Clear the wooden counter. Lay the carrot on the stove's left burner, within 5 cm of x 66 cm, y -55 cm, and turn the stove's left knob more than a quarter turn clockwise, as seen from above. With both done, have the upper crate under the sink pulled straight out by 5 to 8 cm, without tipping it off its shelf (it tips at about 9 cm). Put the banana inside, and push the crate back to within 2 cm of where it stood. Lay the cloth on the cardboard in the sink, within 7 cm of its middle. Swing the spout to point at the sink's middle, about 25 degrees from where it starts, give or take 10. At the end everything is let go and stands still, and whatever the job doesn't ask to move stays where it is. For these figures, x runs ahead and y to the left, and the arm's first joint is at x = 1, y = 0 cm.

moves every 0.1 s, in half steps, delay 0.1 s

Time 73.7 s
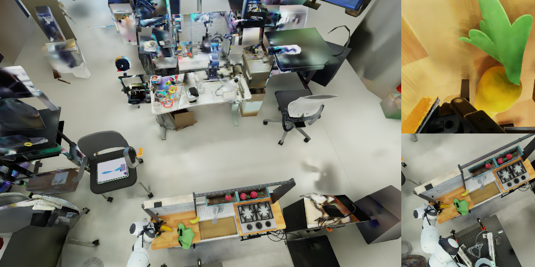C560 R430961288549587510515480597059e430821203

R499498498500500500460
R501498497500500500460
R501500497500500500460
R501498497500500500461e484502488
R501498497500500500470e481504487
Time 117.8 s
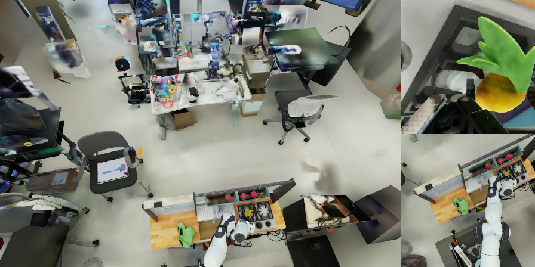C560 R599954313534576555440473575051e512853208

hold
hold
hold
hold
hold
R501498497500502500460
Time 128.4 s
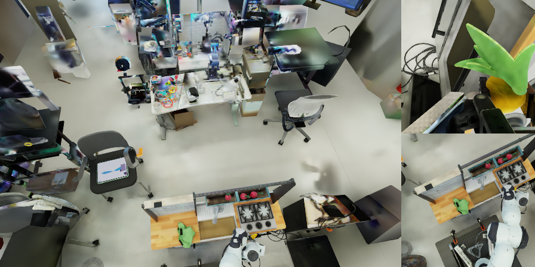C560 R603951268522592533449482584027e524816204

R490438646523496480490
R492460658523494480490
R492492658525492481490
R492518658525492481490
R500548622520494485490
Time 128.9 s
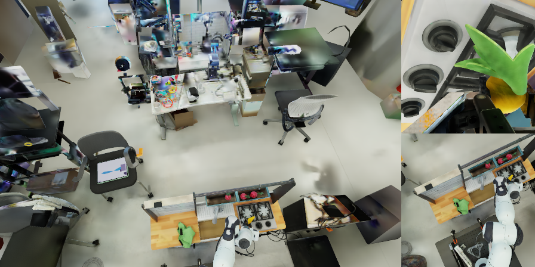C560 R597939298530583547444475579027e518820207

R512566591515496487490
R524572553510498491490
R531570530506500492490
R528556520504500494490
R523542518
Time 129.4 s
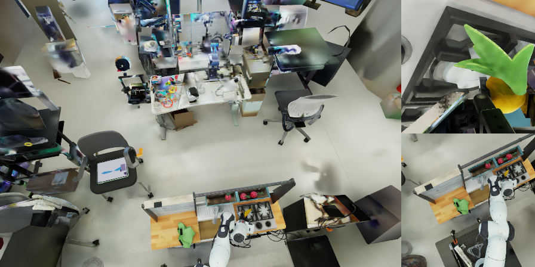C560 R596950310533578554441473576027e516840209

R514522518
R509512516
R506512506
R505512503
R504510501496498501522
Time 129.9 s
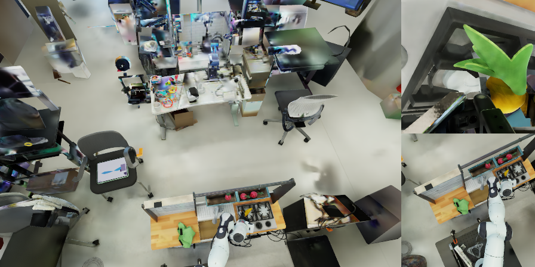C560 R598953313535575556441472575027e514850208

R506508498496498501522
R503508497496498501522e509502495
R504508492498500501516
R505510488499502503507
R503508491
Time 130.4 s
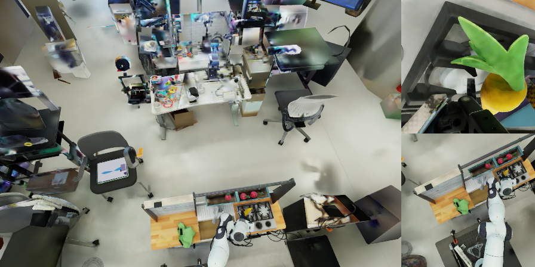C560 R598954313534576555439473575049e515851207

R497500499
R496490506
R494488508
R496488506
R497490505
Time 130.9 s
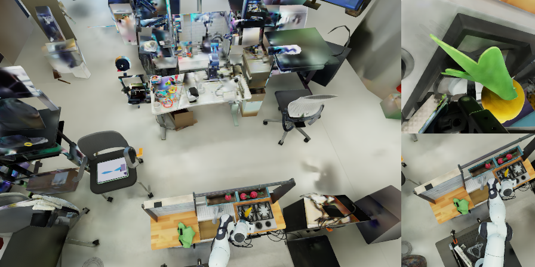C560 R599956312534577555441472576049e515852206

R497490503
R499492503
R498494501
hold
R499500496
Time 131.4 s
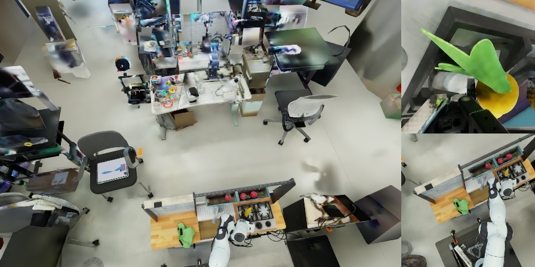C560 R599954313534576555441471575049e516851207

R498502494
R498502494
R499502496
R499502498
R499502498
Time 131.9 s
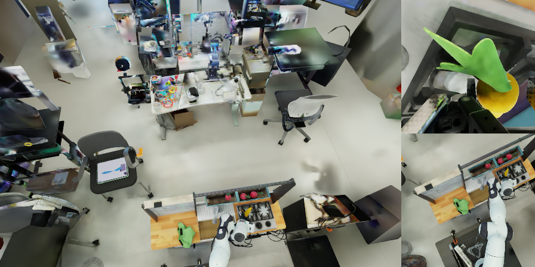C560 R598954313534576555441472575049e516850207

hold
hold
R496490495
R495478491
R488442481
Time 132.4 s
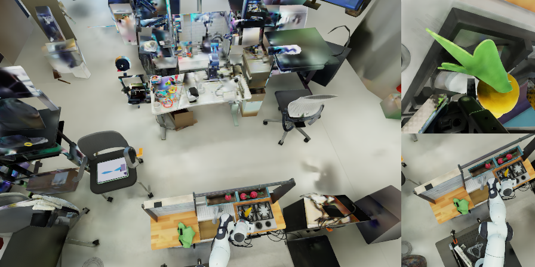C560 R598954312534576555440473575049e516848207

R482408470
R463372449495492504500
R446346429489486506500
R416348403480472504517
R388366374472462503517
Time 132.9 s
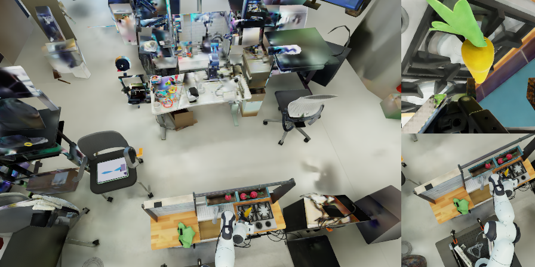C560 R595936310536575556437475574050e522827205

R344424342459450505515
R307482314449444506506
R275538306444442508500
R271558307444442508500
R290552337451444503500
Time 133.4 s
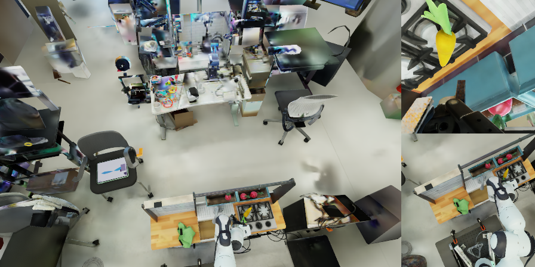C560 R571916296522583551416489553066e520792196

R313526382460444500500
R326514430470444499500
R331516458474446498500e408458507
R333526485479448499500
R336536499480452498500
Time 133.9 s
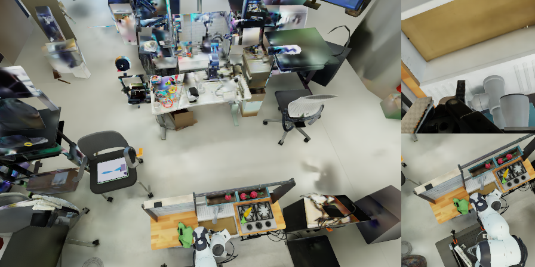C560 R531925277506594534402500518066e502779197

R339544516482454497500
R342548530484456497500
R345552546488456495500
R346560556489458493500
R350566568491458492500
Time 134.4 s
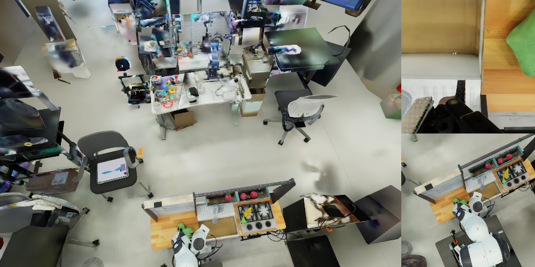C560 R496932277498597525402503482066e483780201

R353570577495458491500
R370566580497464490500
R387562579499468490500
R423552569499480492500
R453542563500488494500
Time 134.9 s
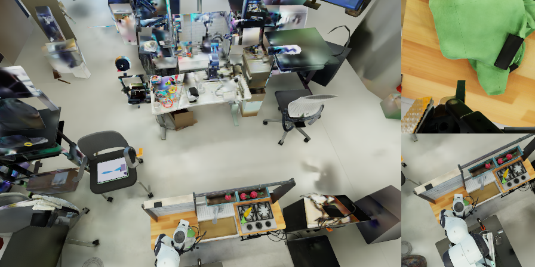C560 R465940282497598520412507454066e465787206

R486530553
R505520549
R514514544
R515512539
R512512536
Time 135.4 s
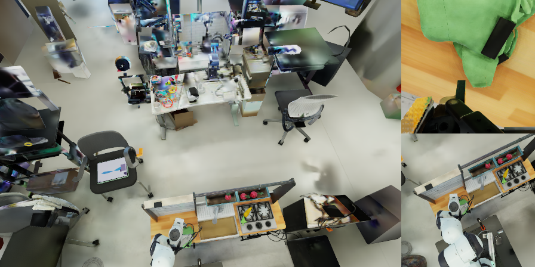C560 R460943285498598520415509449066e460791207

R509512535
R507510535
R502506533
R497500524
R494498514
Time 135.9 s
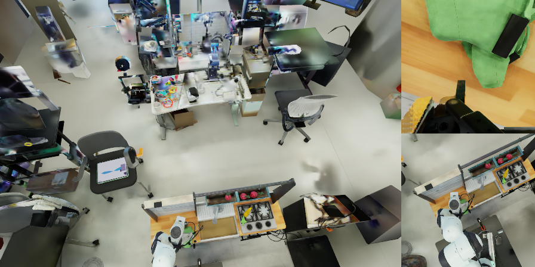C560 R462945288499598520413509451066e460794208

R496496506
R497496499
R501496496
R501496496
R503496495
R501496496
R501496496
R501496496
R501496496
R500496494
R500496494
R499506496500496500500
R499516496
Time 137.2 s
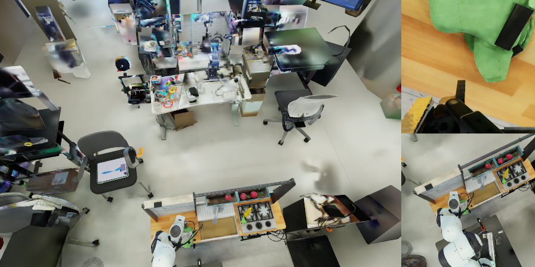C560 R462945290499598520413509451066e459795209

R496532501500492500500
R496550506500490500500
R495564512502490499500
R496572520502492499500
R497574530504494501500
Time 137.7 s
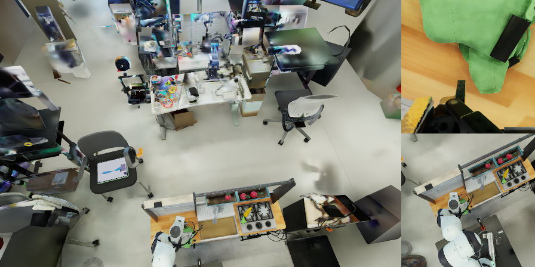C560 R461950288499598518414508449066e459797210

R499574536506496500500
R498566539507496502500
R499558536507496502500
R498542532507496502500
R499530530507498502500
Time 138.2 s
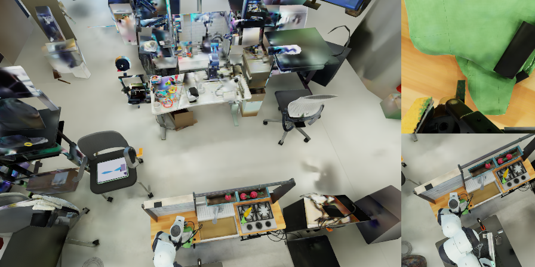C560 R461959289500599517415509448066e459806213

R498520528507498502500
R498514526507498502500
R499514521507498502500
R498514520507498502500
R499514517505498503500
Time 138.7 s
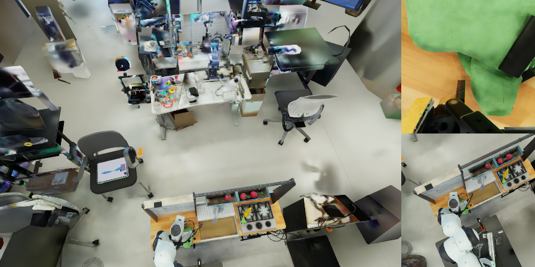C560 R461961291499598518415509448066e459808213

R502512512
R501508508
R499502504
hold
R495496497
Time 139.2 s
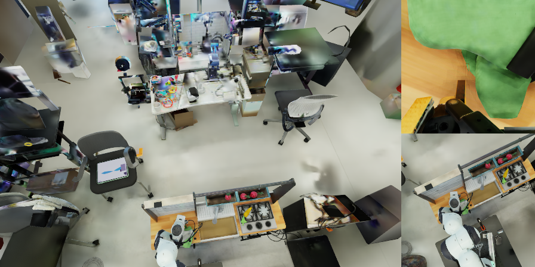C560 R461963293498598520415509447066e461811215

R497496497
R499496496
R501496496
R501496496
R501496496
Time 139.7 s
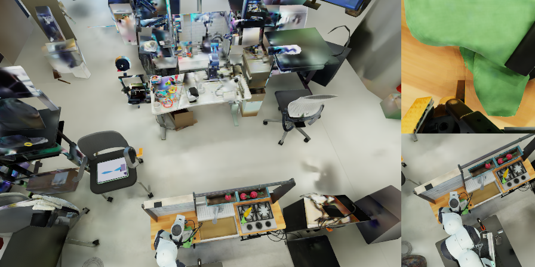C560 R461963293498598520415509447066e461811215

R501496496
R501496496
R501496496
R501496496
R501496496500500500460
R501496496500500500460
R501496496500500500460
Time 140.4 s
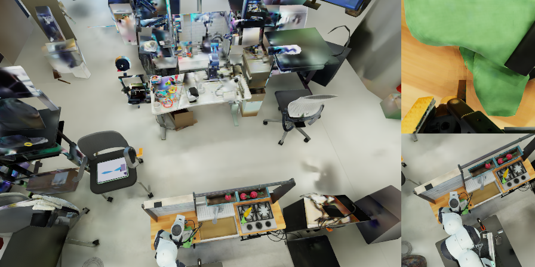C560 R461963293498598520415509447060e461810215

R501496496500500500460
R501504491497500499460
R502512487497500499460
R503518489497500499463
R504524486497500499467
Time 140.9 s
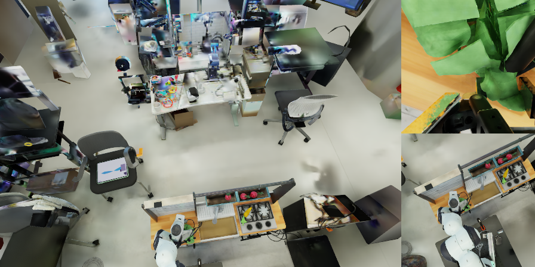C560 R460959294498598522416510447033e461808214

R505524488497500499467
R505522488497500499467
R505522488
R505522488
R505522488
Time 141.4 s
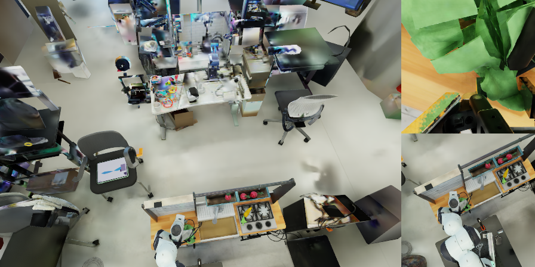C560 R460959294498598522416510447033e461808214

R505522488
R505522488
R505522488
R505522488
R505522488
R505522488
R505522488
R505522488
R505522488
R505522488
R505522488
R505522488
R505522488
R505522488
R505522488
R505522488
R505522488
R505522488
R505522488
R505522488
R505522488
R505522488
R505522488
R506508487
R508494485
R517458480496504501490
R524422476496508501490
R536384474500522506490
R543352476502532512490
R547342470504544518490
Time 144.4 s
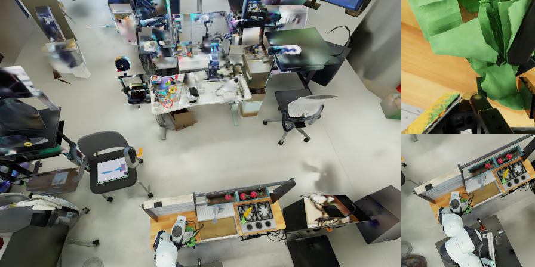C560 R464953291499598522413510451033e462801212

R552346464503550522490
R555360461504556524490
R552372460504558526490
R553388464505560528490
R555398468507560527490
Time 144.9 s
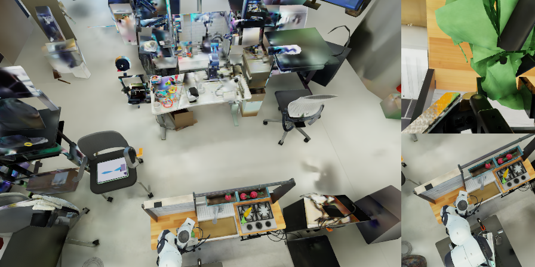C560 R476930286497597526402502480032e469781202

R565416475507560527490
R576430482506560525490
R592456487505560522490
R603476494504558520490
R613504499504556518490e580508501
